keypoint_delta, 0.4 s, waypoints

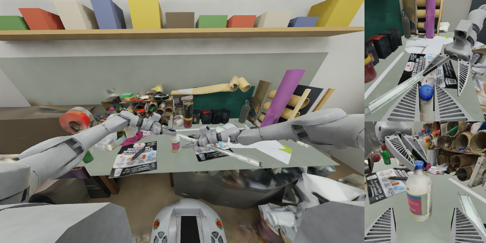R 25 532 593, -83 44 34, 38 1 92, 118. L -67 461 615, 83 50 24, 27 0 -96, 29. Base. Camera 651, -1 51 86, 100 2 0

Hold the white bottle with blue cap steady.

R429528515497494494496492504 L500500500492500527508500472 B500500500
